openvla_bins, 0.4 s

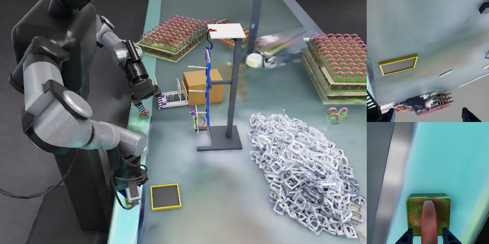R -187 261 1142, 0 78 63, -95 20 -24, 28. L -119 -37 1329, 42 90 -13, 91 -42 5, 60. Camera 962, -1 -78 -63

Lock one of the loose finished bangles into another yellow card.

128 135 133 128 128 128 66 128 128 128 128 128 128 151
